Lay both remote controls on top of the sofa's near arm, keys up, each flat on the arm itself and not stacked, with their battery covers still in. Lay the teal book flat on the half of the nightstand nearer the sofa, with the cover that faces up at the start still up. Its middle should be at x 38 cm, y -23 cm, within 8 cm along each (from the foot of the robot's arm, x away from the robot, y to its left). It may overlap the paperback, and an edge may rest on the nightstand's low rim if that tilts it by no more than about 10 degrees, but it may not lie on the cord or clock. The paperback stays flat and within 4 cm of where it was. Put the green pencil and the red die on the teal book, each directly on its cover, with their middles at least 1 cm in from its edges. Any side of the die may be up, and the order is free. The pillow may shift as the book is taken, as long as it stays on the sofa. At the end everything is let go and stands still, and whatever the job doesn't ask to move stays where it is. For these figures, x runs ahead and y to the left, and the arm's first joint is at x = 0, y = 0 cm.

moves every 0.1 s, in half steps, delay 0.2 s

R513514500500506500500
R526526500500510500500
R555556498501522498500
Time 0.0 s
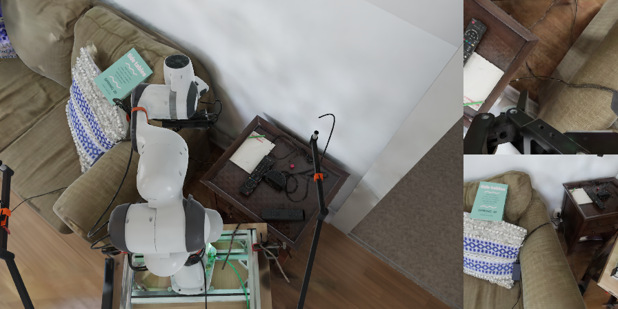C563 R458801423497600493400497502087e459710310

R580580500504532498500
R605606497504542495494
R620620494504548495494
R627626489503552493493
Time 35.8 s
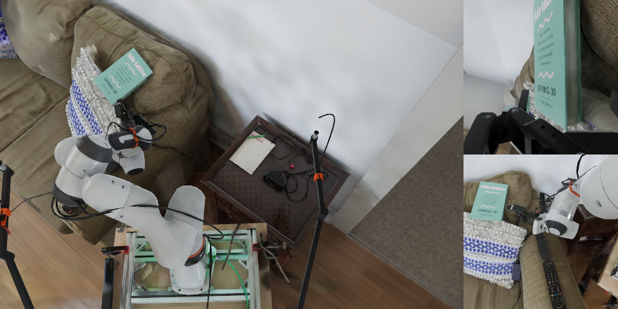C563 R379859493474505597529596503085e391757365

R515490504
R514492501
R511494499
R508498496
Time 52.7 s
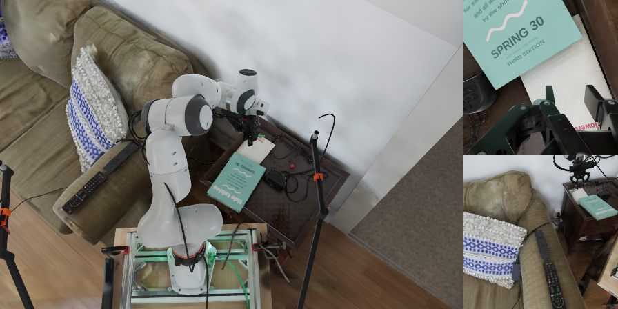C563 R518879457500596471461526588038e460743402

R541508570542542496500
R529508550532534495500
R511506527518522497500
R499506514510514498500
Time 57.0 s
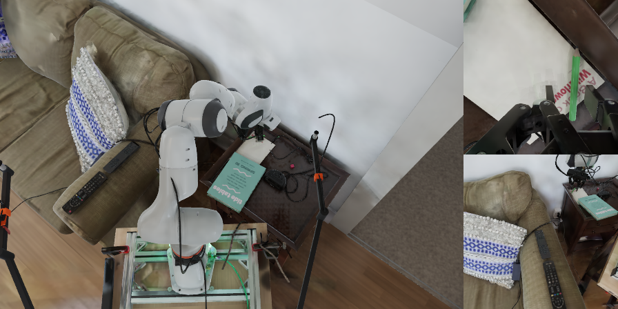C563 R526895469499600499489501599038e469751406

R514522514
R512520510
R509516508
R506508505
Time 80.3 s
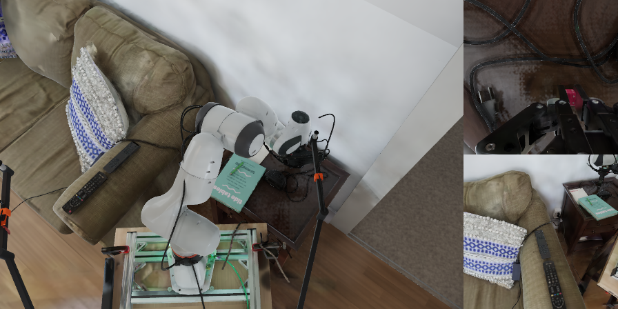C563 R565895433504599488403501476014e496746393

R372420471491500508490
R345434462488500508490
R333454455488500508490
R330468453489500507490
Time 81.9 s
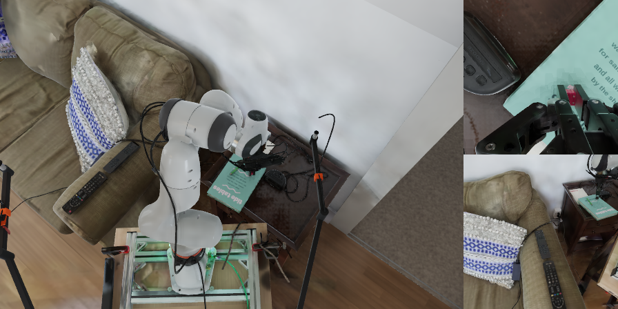C563 R518887419497597477403492476014e476727386

R510510523
R510510523
R510510523
R509508520
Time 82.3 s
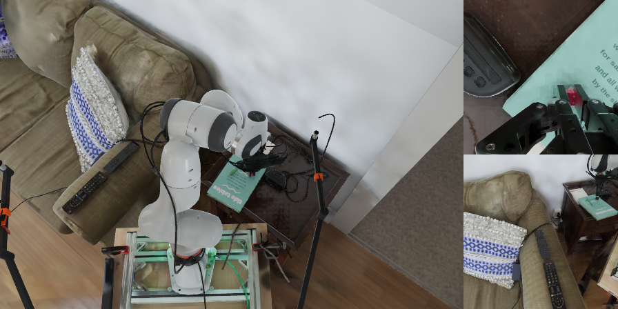C563 R518887420497597477403492476014e476728387

R510506516
R507504511
R502502504
hold
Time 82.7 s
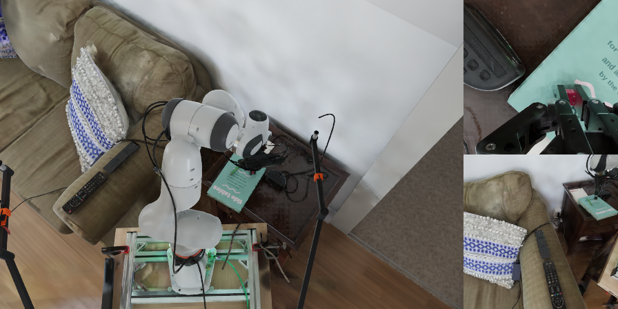C563 R520888422497598479403492477013e477729387

hold
hold
hold
hold
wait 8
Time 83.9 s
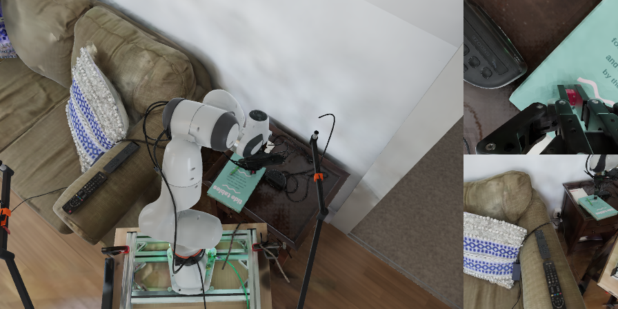C563 R520889422497598479403492477013e477729388

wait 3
R498498499500500500518
R498496499500500500518
R498496499500500500518
R500496500500500500510
R500482503
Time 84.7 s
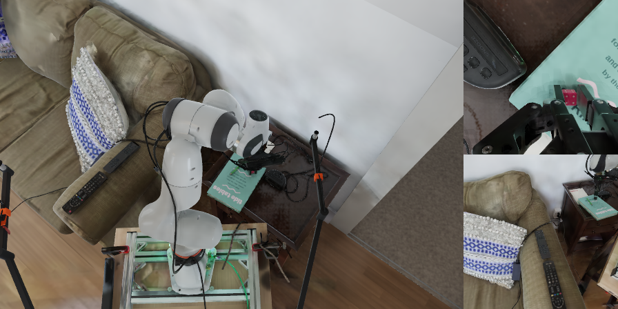C563 R520889422497598479403492477030e477729388

R501468506
R501436508500500500515
R501406511499500502515
R501386508497500500540
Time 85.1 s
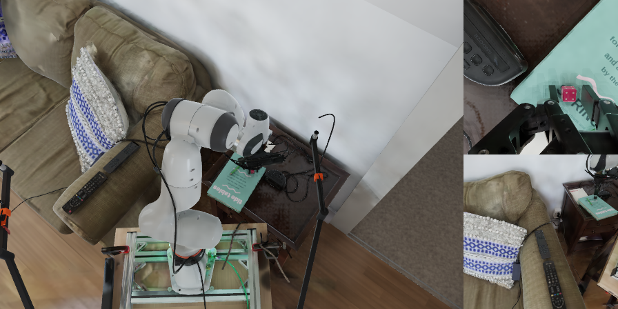C563 R520886423497598480403492477034e476727385

R500376503497500500532
R500394497497500497540
R499418492497502497534
R499452489495502496525
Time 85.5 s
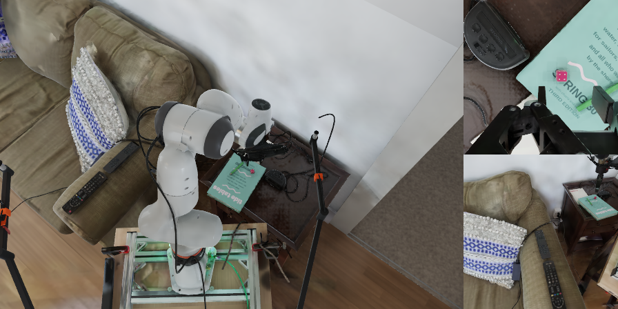C563 R520870426495598481403491475062e474720377

R500478487494504495515
R504494488494504495506
R505500491494504495500
R508500493494502495500
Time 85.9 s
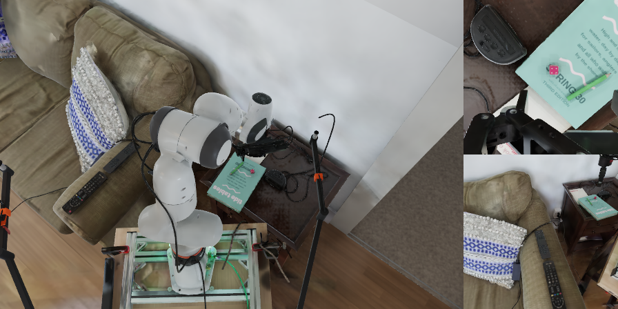C563 R519864426495598482404490475087e472716370

R509500495494502495500
R508500496494502495500
R506500499
R504500501
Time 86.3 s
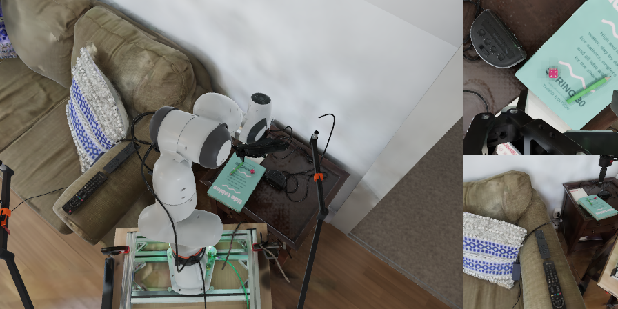C563 R519864425496598480403491476087e472716370

R505500504
R505500504
R505500504
R503502503
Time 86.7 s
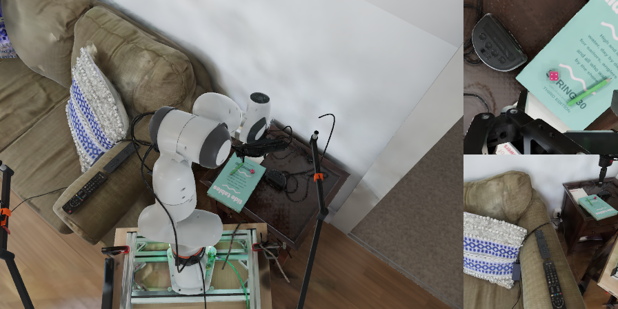C563 R520863424497598479403492477087e472716370

R502504501
R502504501
R502504501
R502504501
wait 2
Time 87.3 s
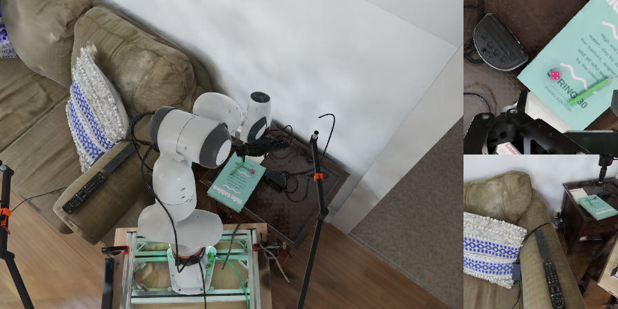C563 R520863425497598479403492477087e472716371

hold
hold
hold
hold
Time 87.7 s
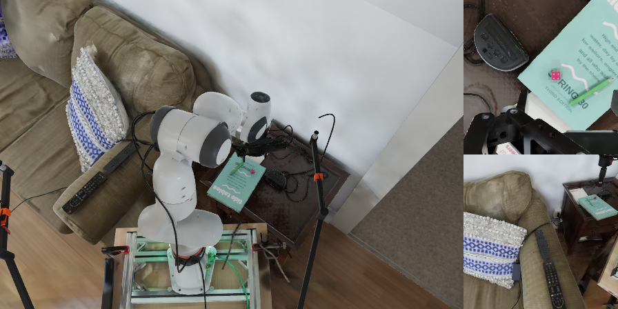C563 R520864425497598478403492477087e472716371

hold
hold
hold
hold
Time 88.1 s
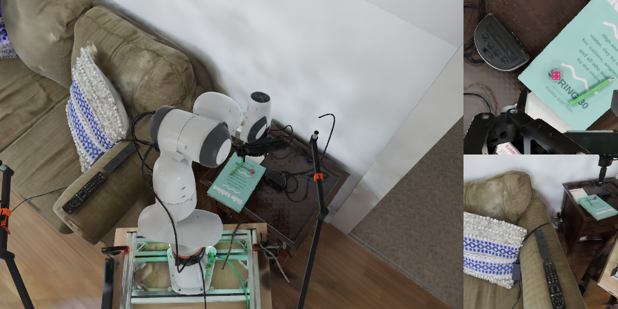C563 R520864425497598478403492477087e472716371

hold
hold
hold
hold
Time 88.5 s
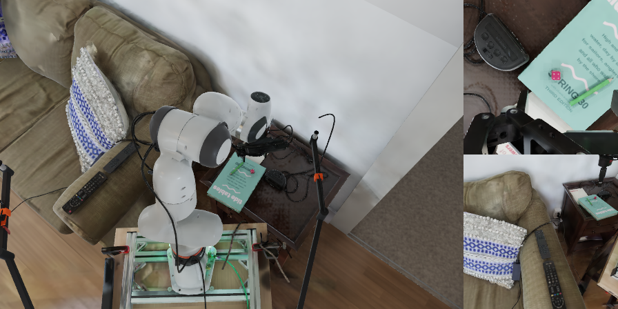C563 R520864425497598478403492477087e472716371

hold
hold
hold
hold
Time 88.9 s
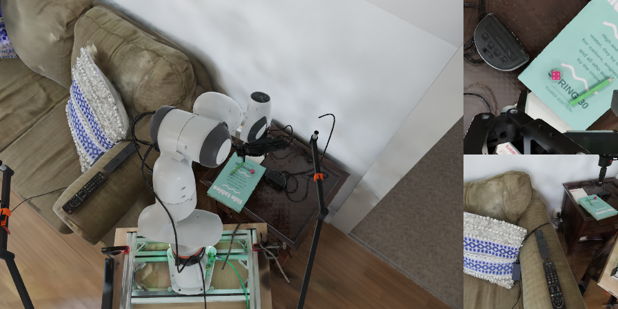C563 R520864425497598478403492477087e472716371

done
